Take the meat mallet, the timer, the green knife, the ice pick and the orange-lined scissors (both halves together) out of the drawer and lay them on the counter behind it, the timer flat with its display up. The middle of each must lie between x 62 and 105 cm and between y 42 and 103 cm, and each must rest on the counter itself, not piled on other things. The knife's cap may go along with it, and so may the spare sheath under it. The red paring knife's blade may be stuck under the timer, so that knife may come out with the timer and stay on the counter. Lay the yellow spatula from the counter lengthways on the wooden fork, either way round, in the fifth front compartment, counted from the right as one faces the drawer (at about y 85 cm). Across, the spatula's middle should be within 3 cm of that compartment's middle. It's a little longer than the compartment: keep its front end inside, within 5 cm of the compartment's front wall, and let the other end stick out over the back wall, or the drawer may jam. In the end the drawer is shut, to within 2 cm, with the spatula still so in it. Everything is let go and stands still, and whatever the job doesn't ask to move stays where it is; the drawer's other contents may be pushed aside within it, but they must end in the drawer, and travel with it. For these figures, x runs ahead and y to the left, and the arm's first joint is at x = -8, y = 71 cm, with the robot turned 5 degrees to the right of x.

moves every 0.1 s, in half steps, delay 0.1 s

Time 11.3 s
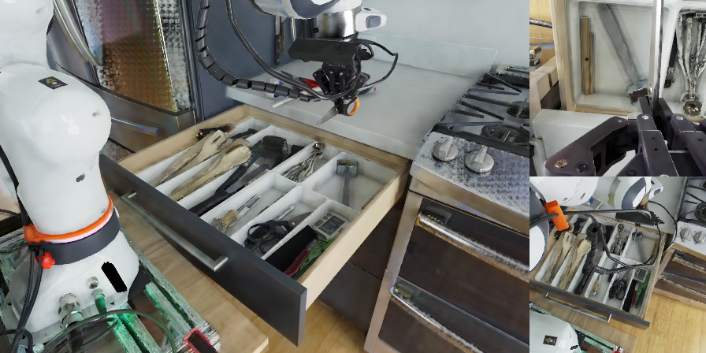C535 R547582435516599505422509562012e446467374

R588476582498468471490
R583474577499470473490
R586474581498468471490
R590472583499468469490
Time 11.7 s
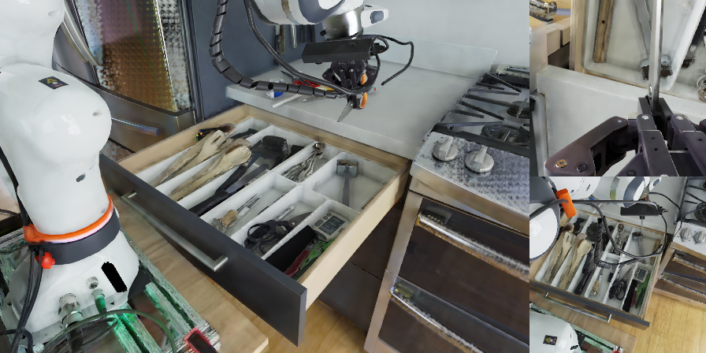C535 R556583444527596506417520552012e450470381

R585470578498470471490
R586472581498468471490
R590470583498468471490
R584468580498470471490
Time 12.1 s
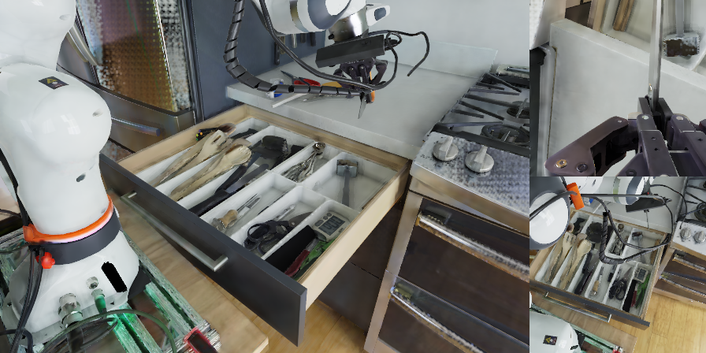C535 R565583452536593507414530541012e454474386

R588468582498468471490
R590468583497468468490
R585468578498470471490
R589468580496468470490
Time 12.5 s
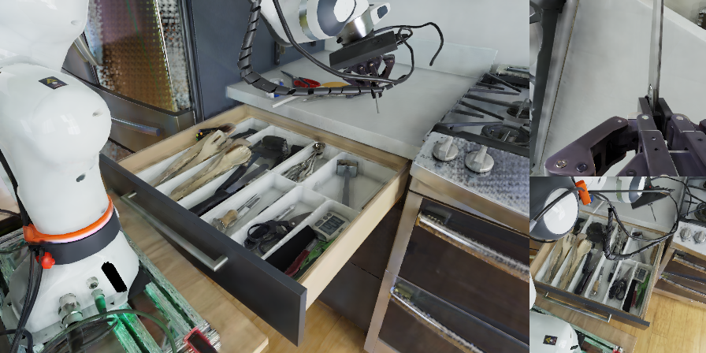C535 R576583462547588511414543527012e459481393

R593466582497468468490
R590464578498470471490
R591464581499468469490
R592464583497468468490
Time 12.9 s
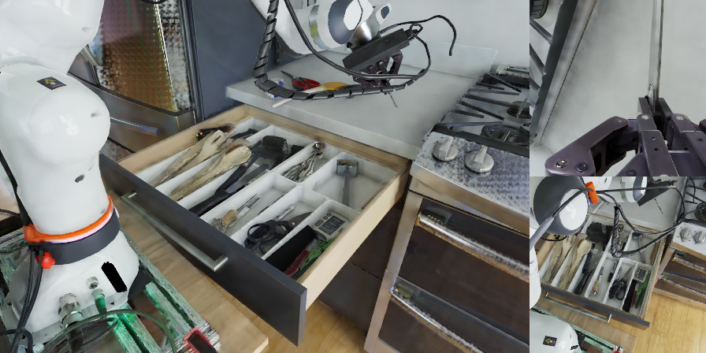C535 R584584470554583515416552517012e463487398

R586464581497468468490
R587464584497468468490
R589462589498466466490
R585460585497470468490
